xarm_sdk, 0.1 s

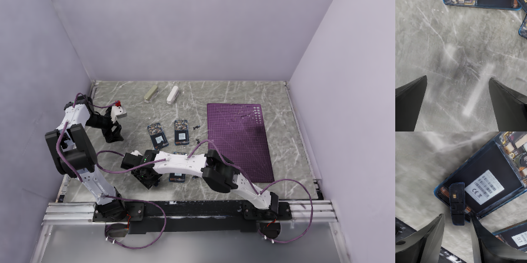R 131 183 20, 18 22 -96, 78 -63 0, 36. L 348 341 91, 27 -63 -73, -91 -41 1, 86. Camera -181 10 954, 52 -3 -85, -1 -100 3
right.set_servo_cartesian([130.6, 182.5, 20.1, 179.9, -16.8, 51.2])
right.set_gripper_position(356)
left.set_servo_cartesian([348.0, 340.9, 90.7, 179.0, -43.3, -65.1])
left.set_gripper_position(850)

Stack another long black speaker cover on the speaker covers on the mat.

right.set_servo_cartesian([130.2, 182.9, 19.0, 180.1, -16.8, 51.0])
right.set_gripper_position(338)
left.set_servo_cartesian([348.0, 340.7, 90.9, 179.0, -43.4, -65.1])
